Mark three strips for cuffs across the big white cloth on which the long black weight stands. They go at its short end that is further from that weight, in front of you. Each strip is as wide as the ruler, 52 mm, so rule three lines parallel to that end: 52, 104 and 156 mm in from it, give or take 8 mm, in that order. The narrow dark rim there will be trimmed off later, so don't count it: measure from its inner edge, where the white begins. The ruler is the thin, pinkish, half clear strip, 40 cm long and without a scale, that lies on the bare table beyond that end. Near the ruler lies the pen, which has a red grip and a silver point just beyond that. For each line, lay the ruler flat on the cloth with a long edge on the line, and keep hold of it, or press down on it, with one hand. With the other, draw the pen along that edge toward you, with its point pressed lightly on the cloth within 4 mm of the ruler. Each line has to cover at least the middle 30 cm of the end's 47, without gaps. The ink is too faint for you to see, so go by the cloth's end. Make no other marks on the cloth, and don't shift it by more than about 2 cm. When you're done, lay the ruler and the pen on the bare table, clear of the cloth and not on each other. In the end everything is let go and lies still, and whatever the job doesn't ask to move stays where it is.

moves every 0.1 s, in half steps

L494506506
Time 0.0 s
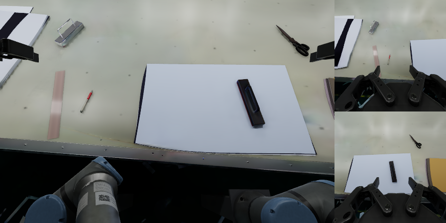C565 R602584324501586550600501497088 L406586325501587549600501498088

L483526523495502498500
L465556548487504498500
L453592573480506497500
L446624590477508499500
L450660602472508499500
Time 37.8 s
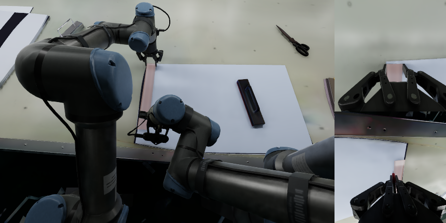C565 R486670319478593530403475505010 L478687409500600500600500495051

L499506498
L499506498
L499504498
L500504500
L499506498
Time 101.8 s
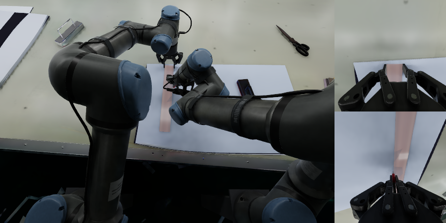C565 R511680370478592531403475505010 L503689407500600500600500495051

R500500484
R499500482
R499500482
R499502482
R499502482
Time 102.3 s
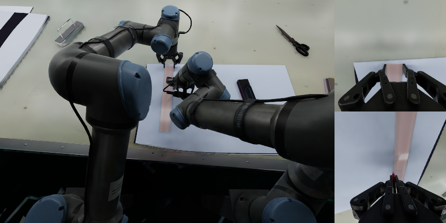C565 R511680366478592531403475505010 L503689407500600500600500495051

R498500483
R499500482
R499500482
R499500482
R498500483
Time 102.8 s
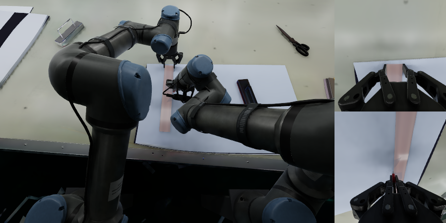C565 R511680363478593531403475505010 L503689407500600500600500495051

R498500483
R498500483
R499500482
R500500484
R499500485
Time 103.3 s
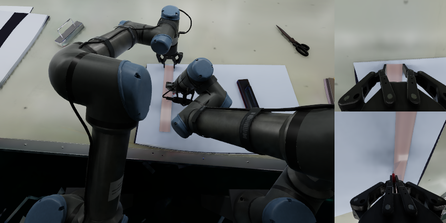C565 R511680360478593531403475505010 L503689407500600500600500495051

R499500489
R499500489
R501500488
R498500488
R499500489
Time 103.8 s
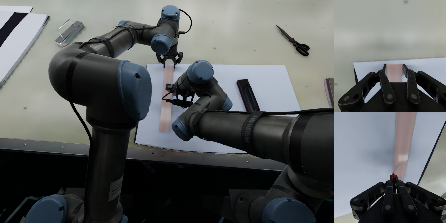C565 R510680357478593531403475505010 L503689407500600500600500495051

R499500489
R502500490
R500500491
R499502494
R498502492
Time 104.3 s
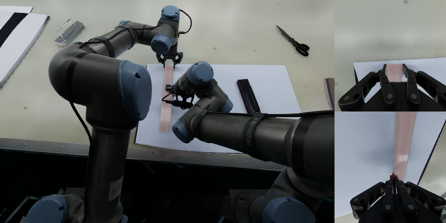C565 R510680356478593531403475505010 L503689407500600500600500495051

R500502491
R500502491
R500500491
R501500493
R501502493
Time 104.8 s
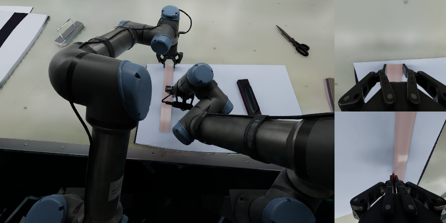C565 R510680355478593531403475505010 L503689407500600500600500495051

R501502493
R501502493
R500502491
R501502493
R500500491
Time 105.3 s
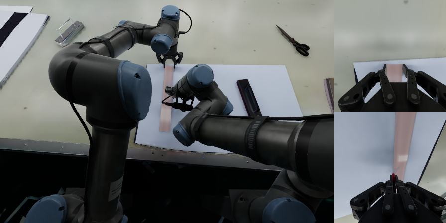C565 R510680354478592531403475505010 L503689407500600500600500495051

R501500493
R500500496
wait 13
R501500497
R500500496
R501500493
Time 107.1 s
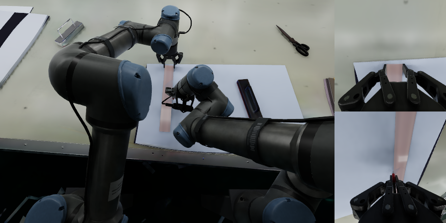C565 R510680352478593530403475505010 L503689407500600500600500495051

R500500491
R501500488
R500500487
R500502487
R498502488
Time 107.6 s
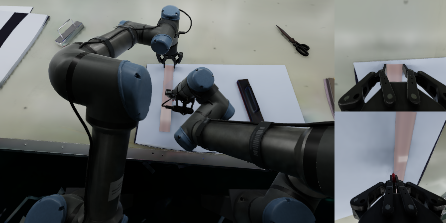C565 R510680350478593531403475505010 L503689407500600500600500495051

R500502487
R499502485
R500502484
R500502484
R500502484
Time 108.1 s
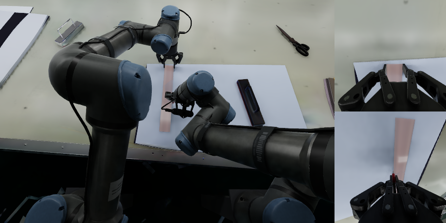C565 R510680347477592531403475505010 L503689407500600500600500495051

R500502484
R500500484
R500500484
R500500484
R499500485
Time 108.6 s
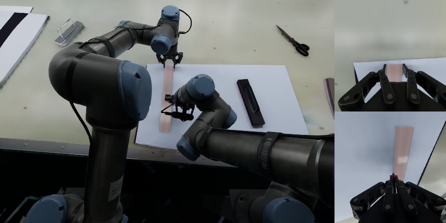C565 R510680343478593531403475505010 L503689407500600500600500495051

R499500485
R500500487
R500500487
R500500487
R499500485
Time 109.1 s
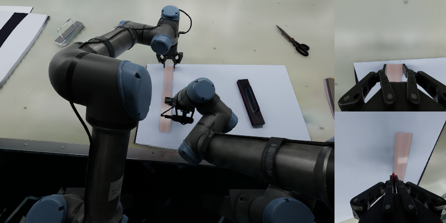C565 R510680340478593531403475505010 L503689407500600500600500495051

R499500485
R499500485
R500500487
R500500487
R500502487
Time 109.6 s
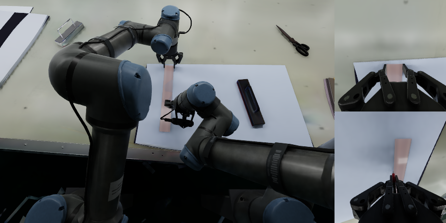C565 R509680337478593531403475505010 L503689407500600500600500495051

R499502485
R499502485
R500500484
R500500484
R500502484
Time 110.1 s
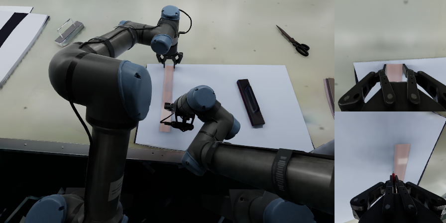C565 R509680333478593531403475505010 L503689407500600500600500495051

R499502485
R499502485
R500502484
R500502484
R501502486
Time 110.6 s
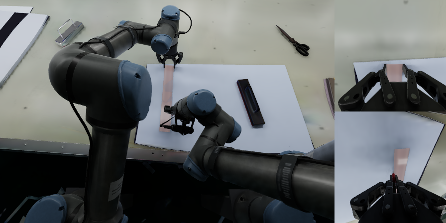C565 R509680330477592531403475505010 L503689407500600500600500495051

R499502485
R499500485
R500500484
R500500484
R501500486
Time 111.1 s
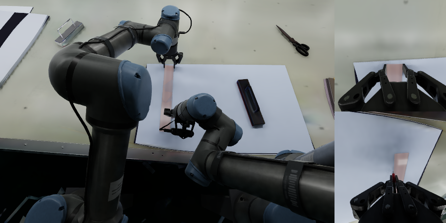C565 R509680326478593531403475505010 L503689407500600500600500495051

R499500485
R500500487
R499500485
R499500485
R499500485
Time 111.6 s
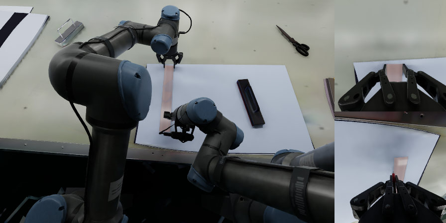C565 R509680323478593531403475505010 L503689407500600500600500495051

R500500487
R500500487
R499500485
R499500485
R499500485
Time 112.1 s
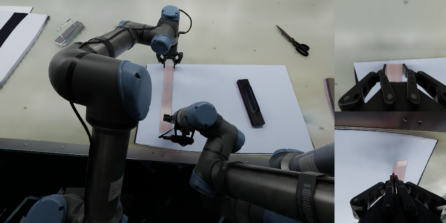C565 R508680320478593531403475505010 L503689407500600500600500495051

R500500487
R499502485
R499502485
R499502485
R499500485
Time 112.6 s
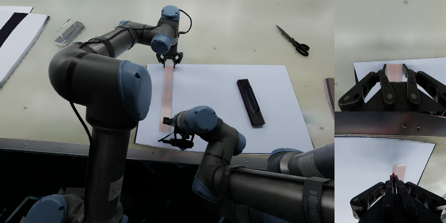C565 R508680317478592531403475505010 L503689407500600500600500495051

R500500484
R500500484
R500500487
R500500487
R499500485
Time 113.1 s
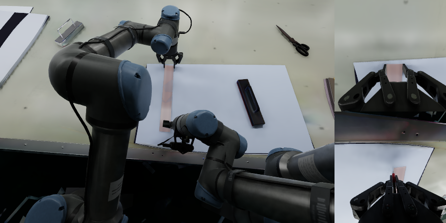C565 R508680313478593531403475505010 L503689407500600500600500495051

R498498488
R498494492
R499486498
R500476500
R498460501
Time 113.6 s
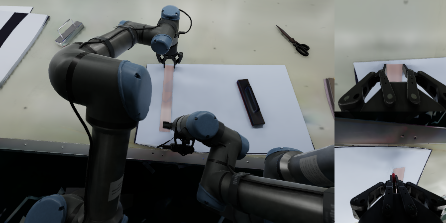C565 R508678312478593530403476505010 L503689407500600500600500495051

R498448501
R496440502
R496442502
R496462502
R496484502
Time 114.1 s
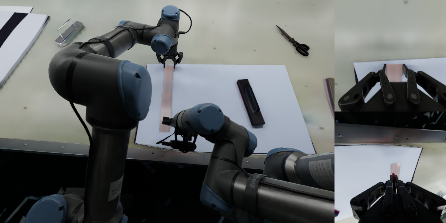C565 R508667312478593530403475505010 L503689407500600500600500495051

hold
hold
R500500500
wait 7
L502484499
L502466499
L502468499
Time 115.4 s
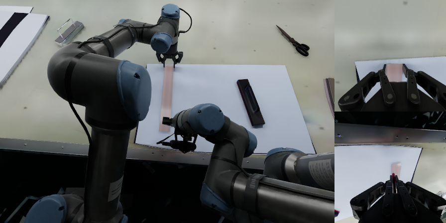C565 R508667312478593531403475505010 L503686407500600499600500495051

L502478504
L501494502
L501494502
L502496499
L503496501
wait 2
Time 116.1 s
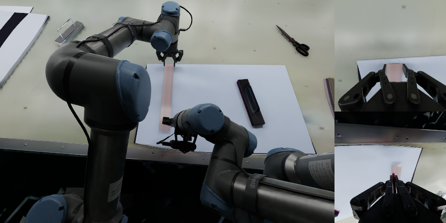C565 R508667312478593531403475505010 L504685407500600500600500495051

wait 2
L472500508
L398502525
L295504542
L207506542
L290504524
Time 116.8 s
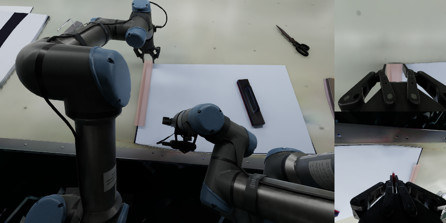C565 R508667312478593531403475505010 L468685413500600500600500495051

L269504506
L245506487
L274506485
L307504470
L332504463
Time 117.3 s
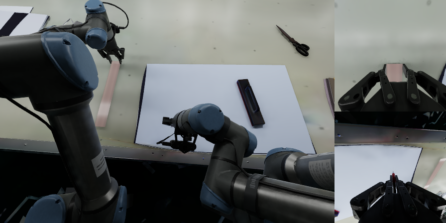C565 R508667312478593531403475505010 L421686410500600500600500494051

L328504458
L425502479
L481502494
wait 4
L499506498
L499506498
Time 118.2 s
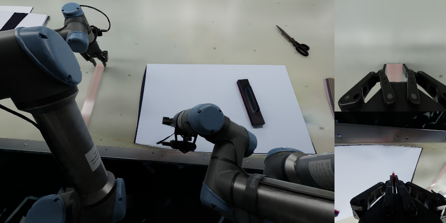C565 R508667312478593531403475505010 L406687406500600500600500495051

L499508498
L500508500
L500508500
L499508498
L500508500
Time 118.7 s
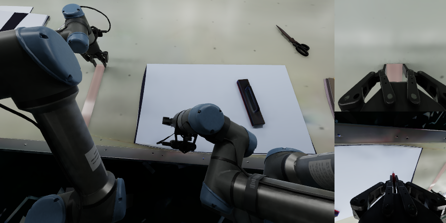C565 R508667312478593531403475505010 L406688406500600500600500495051

L499508498
L500508500
L500506500
L500506500
L500506500
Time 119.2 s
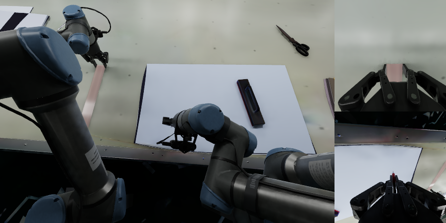C565 R508667312478593531403475505010 L406689406500600500600500495051

L499506498
L499508498
L499508498
L500508500
L499506498
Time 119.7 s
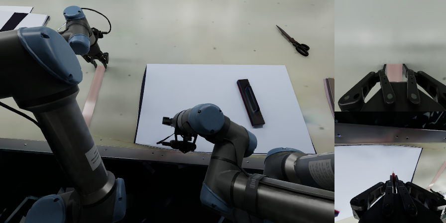C565 R508667312478593531403475505010 L406689406500600500600500495051

L499506498
L499506498
L500500500
hold
hold
hold
